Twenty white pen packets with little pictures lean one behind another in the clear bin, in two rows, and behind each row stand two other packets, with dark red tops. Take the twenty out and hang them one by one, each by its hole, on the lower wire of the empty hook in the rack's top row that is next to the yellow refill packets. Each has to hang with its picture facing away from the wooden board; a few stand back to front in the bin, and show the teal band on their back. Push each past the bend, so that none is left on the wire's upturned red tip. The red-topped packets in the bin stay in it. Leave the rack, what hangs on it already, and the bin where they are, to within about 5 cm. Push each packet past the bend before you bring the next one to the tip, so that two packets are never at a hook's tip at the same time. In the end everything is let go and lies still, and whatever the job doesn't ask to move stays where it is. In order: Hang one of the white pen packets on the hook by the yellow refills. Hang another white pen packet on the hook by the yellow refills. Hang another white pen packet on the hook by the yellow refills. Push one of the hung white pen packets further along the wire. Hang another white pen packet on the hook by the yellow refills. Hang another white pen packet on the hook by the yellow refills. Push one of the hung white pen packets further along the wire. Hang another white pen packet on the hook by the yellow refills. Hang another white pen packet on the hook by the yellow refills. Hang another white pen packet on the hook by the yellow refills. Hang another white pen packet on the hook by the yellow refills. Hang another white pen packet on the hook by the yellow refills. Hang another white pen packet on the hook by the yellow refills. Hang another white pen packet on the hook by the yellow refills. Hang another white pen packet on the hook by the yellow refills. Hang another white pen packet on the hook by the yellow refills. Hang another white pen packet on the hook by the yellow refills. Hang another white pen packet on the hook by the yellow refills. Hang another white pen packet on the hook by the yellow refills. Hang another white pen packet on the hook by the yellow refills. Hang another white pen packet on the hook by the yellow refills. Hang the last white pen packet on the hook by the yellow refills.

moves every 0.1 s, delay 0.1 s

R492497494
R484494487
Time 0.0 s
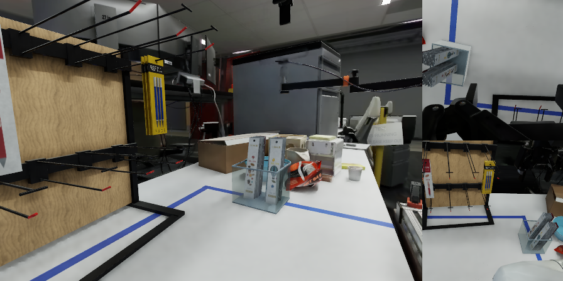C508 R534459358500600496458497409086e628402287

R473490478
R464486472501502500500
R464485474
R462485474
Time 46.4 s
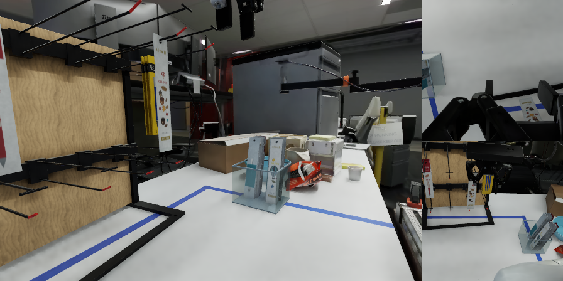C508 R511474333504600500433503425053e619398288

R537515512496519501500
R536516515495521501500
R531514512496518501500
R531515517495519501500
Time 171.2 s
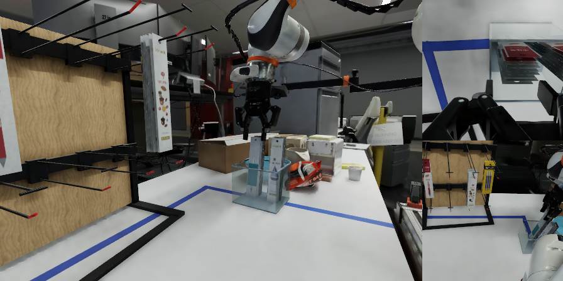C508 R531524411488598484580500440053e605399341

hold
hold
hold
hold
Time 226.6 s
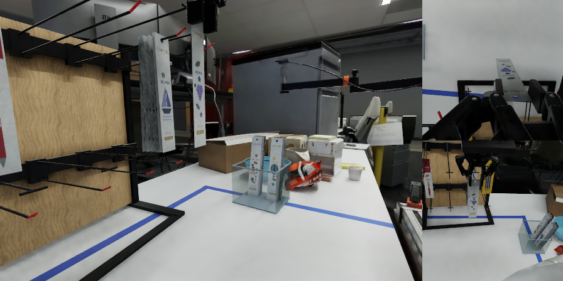C508 R497472329499600500453500412033e614394301

R503499500
R503499500
R502499500
hold
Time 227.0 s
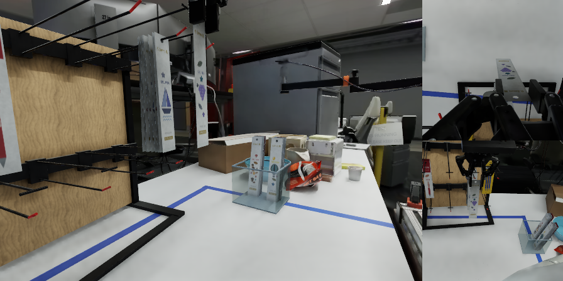C508 R498472329500600500453500411033e615394301

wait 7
R501502501
R498502502
R494502504
R491502506
R488502507
R488502507
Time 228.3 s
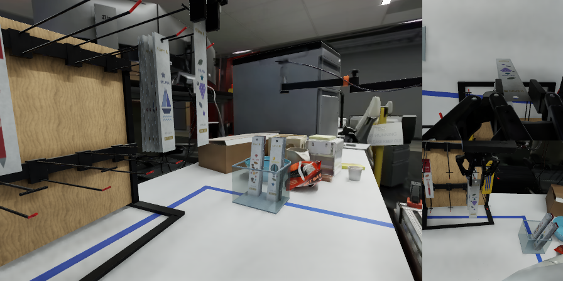C508 R498472329500600500453500412033e615394301

R485501508
R484501509
R484500509
R483500510
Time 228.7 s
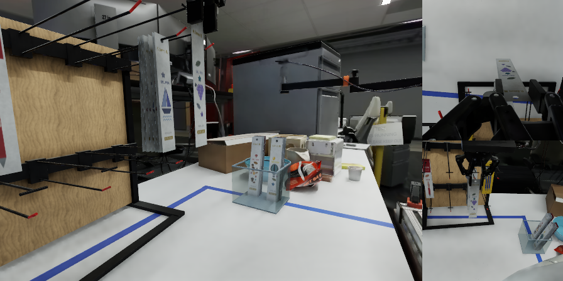C508 R497472329500600500453500412033e613394301

R482500511
R484501510
R485501509
R487501508
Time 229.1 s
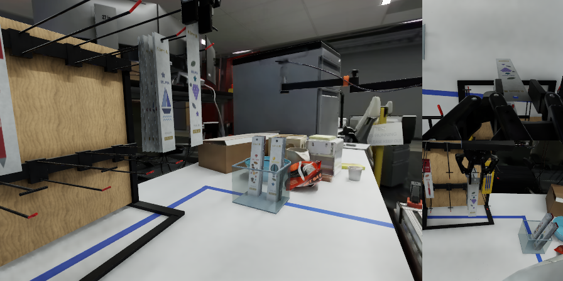C508 R495472330501600499453500412033e611393302

R488501508
R489501508
R489501508
R491501507
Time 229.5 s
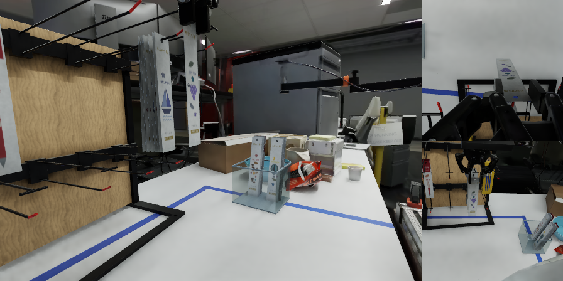C508 R494472331500600500453500412033e610393302

R493501505
R496500503
R498500501
hold
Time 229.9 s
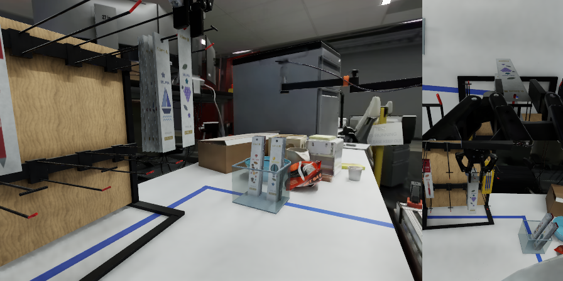C508 R492472332500600500454500411033e608393303

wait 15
R495503503
R489507506
R480507511
R472507515
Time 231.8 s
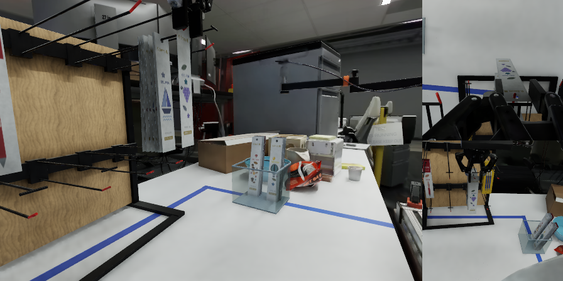C508 R491473333500600500454500411033e607392303

R468506518
R466504519
R471503516
R480502511
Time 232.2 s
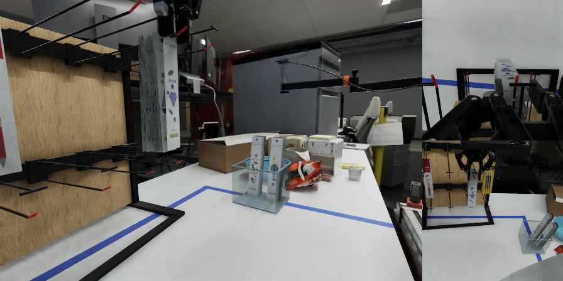C508 R485474336498600501454500411033e602392304

R488502507
R492502505
R495502504499500498520
R495502504499500498520
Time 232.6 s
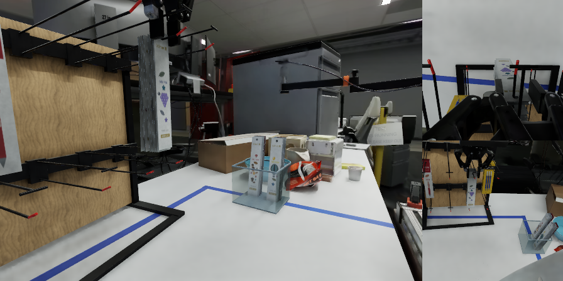C508 R482474337498600501453500411033e599391305

R496502504499500498520
R499503503499500498514
R503506501499500497505
R505506499
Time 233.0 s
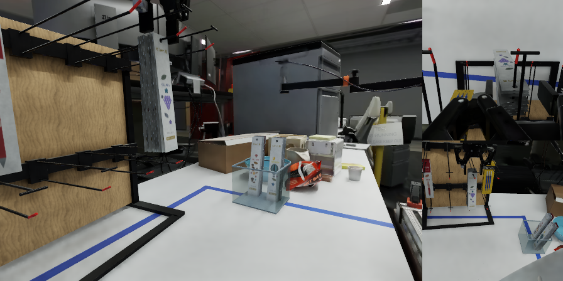C508 R480473339498600501453499411053e597391306

R515504492
R523500487
R535498481
R545497475
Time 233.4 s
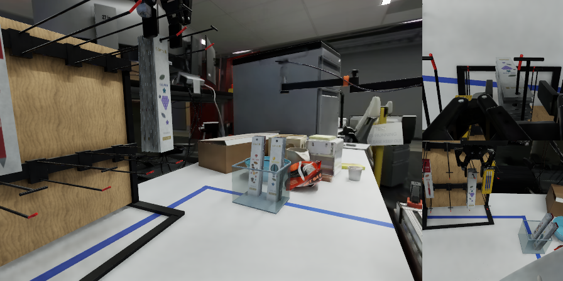C508 R483474338501600500454500411053e598391306

R547497474
R552499475500505502500
R555501476500510502500
R552503479500512502500
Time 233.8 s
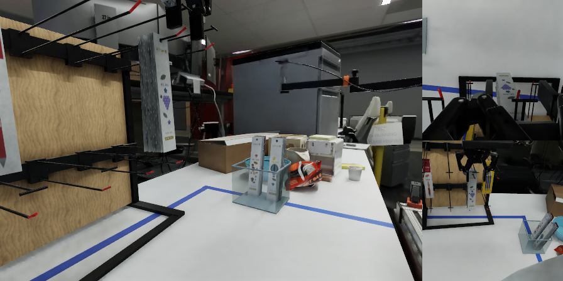C508 R493473333502600500454501411053e607392303

R553507484499516501500
R554510490498521501500
R546511494498519501500
R544513503498521501500
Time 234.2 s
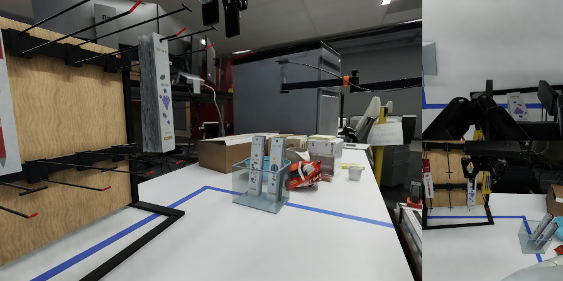C508 R507474332504600500440502420053e619396299

R543516510497523501500
R537515509497520501500
R536517514497521502500
R536518517497523502500
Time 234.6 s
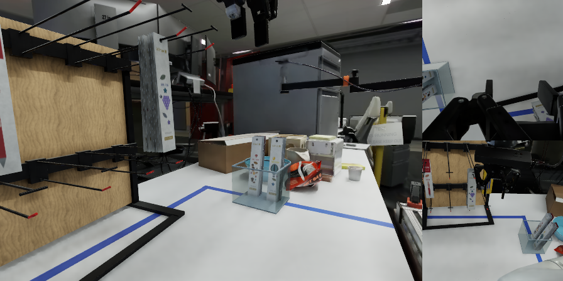C508 R516476336505600499429503430053e625398295

R531516514497521502500
R531517519498521501500
R530518522498523501500
R525516519499520501500
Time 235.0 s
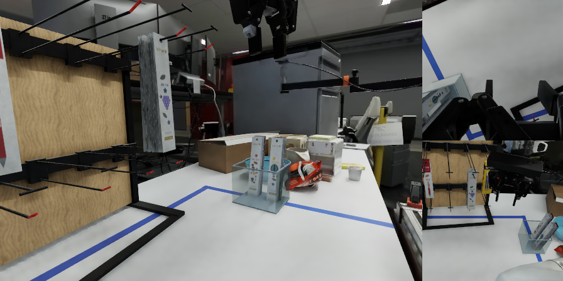C508 R525480344505600494415501447053e627400291

R524518524499521501500
R523519529500522501500
R519517526500520501500
R516519530500521502500
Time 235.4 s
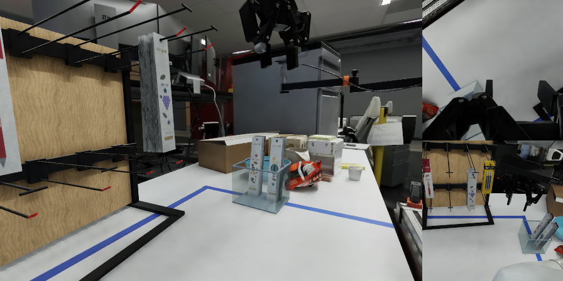C508 R532483351505599491408501462053e626400289

R514521534500522502500
R510520530500520501500
R509521534500521501500
R508522537500522500500
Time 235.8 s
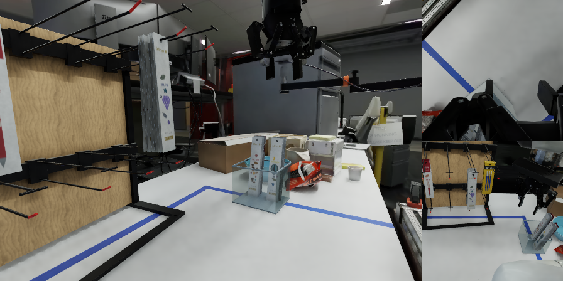C508 R537488361503599488402500481053e622399289

R506518533500520500500
R505518536499521500500
R503517540499522501500
R501514536500520501500
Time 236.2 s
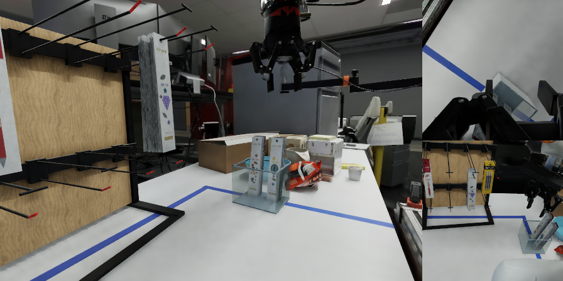C508 R540492371501599486400501500053e616396293

R501515539499521501500
R500516541499523501500
R498514535499520501500
R498518535498521502500
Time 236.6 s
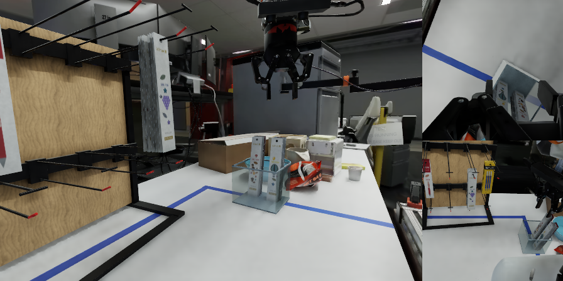C508 R543496383499599486402502518053e609393299

R497522536498523503500
R496520530498521503500
R497526529498522503500
R497528526498522503500
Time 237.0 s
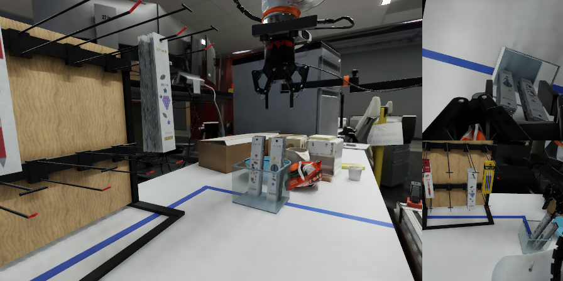C508 R544502392496599484406502535053e603392306

R497528524499521503500
R497527519499518502500
R497524514499514502500
R496520509500512502500
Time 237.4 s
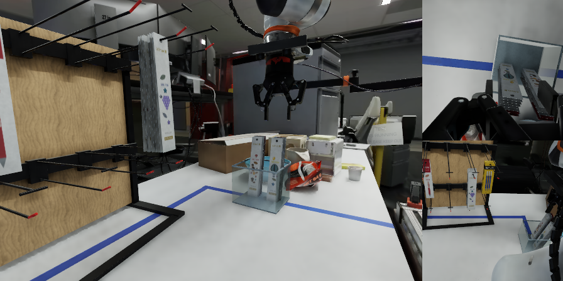C508 R545509398493598484412502548053e598391312

R496517507500510503500
R496513505500509503500
R496511504500508503500
R496510504501508503500
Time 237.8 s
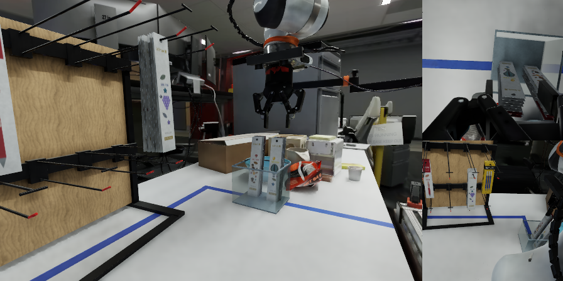C508 R545514400492598483415502553053e595391316

R496510503501508503500
R496510503501508503500
R497509502501507503500
R497506500501506502500
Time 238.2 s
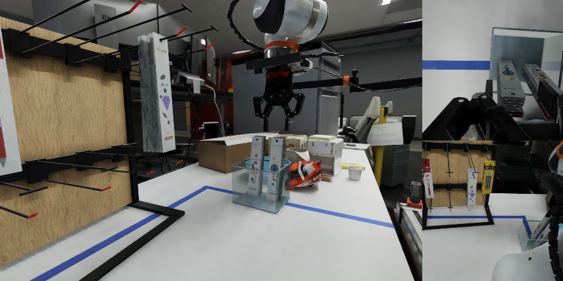C508 R545517401491598483417502555053e593392318

R497504499501506502500
R496502499501505503500
R496501499501505503500
R496501499501505503500
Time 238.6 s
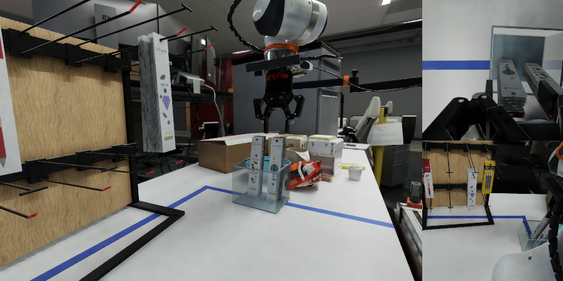C508 R545518402491598483418502557053e593392318

R498501498501504502500
R499502496500503501500
R500501496
R500500496
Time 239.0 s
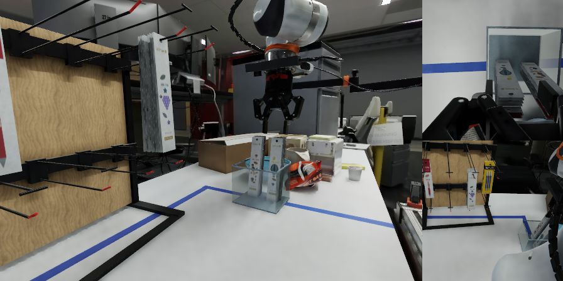C508 R544518402489598484419501559053e593392318

R499498498
R499498498
R499497499
R499498499
R500498499
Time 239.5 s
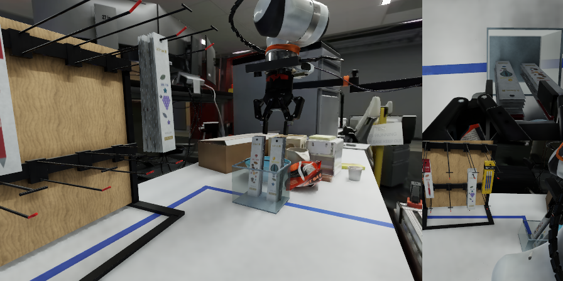C508 R544518401489598484420500560053e593392318

hold
hold
hold
hold
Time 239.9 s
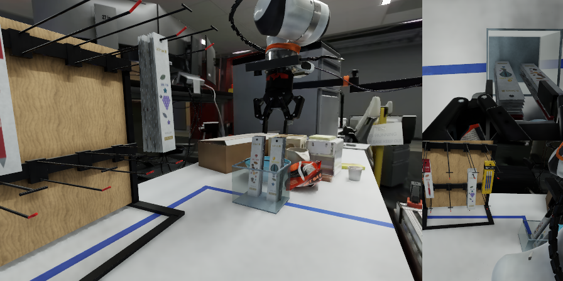C508 R544518401488598484420500560053e593392318

hold
R500506500
R500510500
R500513500
R500512502
R500512504
R500512506
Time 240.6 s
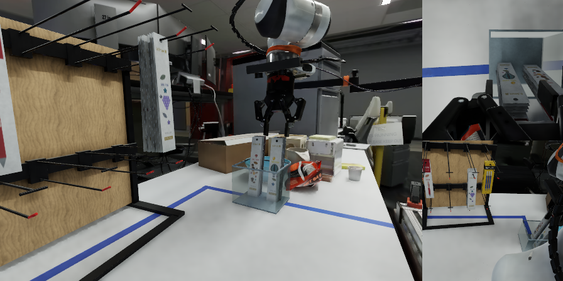C508 R545520400489598484420501560053e593392318

R501513508
R502515508
R502513508
R501511507
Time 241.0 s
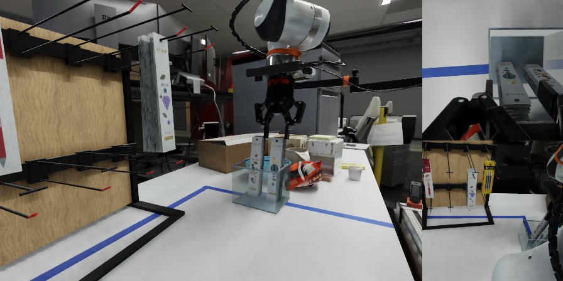C508 R545522401489598484421501561053e592392319

R501508507
R500506506
R500505506
R500505506
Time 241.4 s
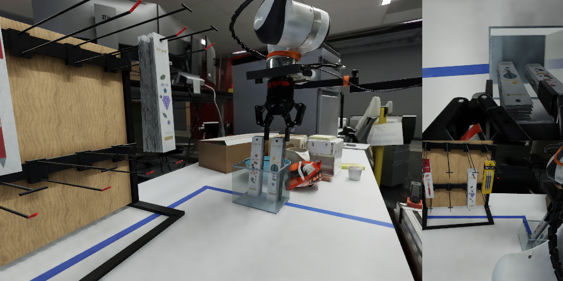C508 R545523401489598484421501561053e591392320

R501505506
R501504505
R500502504
R499499504
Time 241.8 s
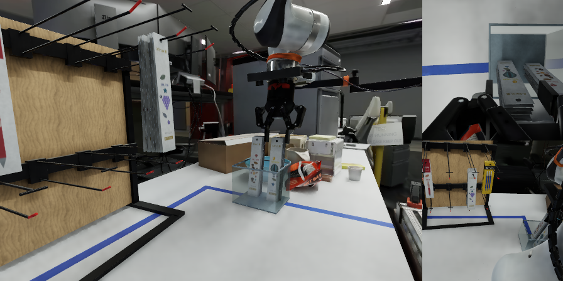C508 R546525401489598484420500560053e591392321

R498498503
R498498501
R499499499
R499499498
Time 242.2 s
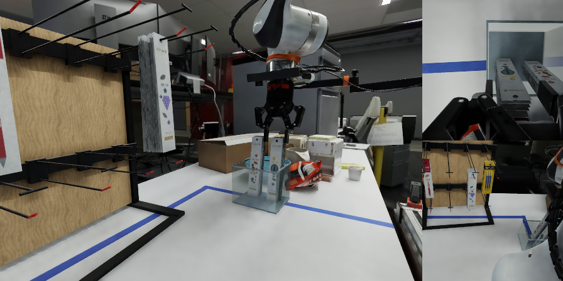C508 R545524403489598485420500560053e590392322

R499499498
R499499498
R500499498
R500499498
R500499498
R500499498
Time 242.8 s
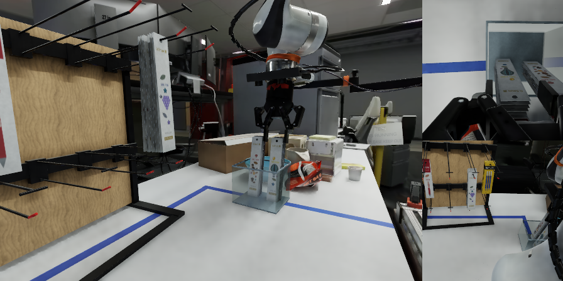C508 R545524403489598484420500559053e590392322

R500499498
hold
hold
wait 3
R500500500500500500460
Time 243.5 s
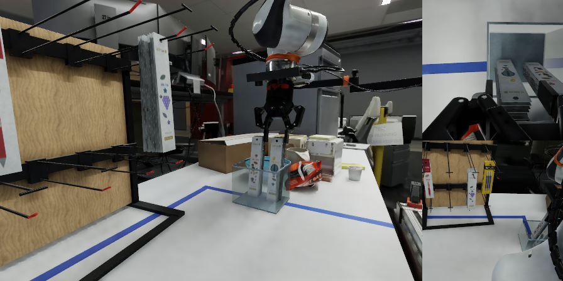C508 R545524402489598484420501559053e590392322

R500500500500500500460
R500500499500500500460
R500500499500500500460
R500500499500500500467
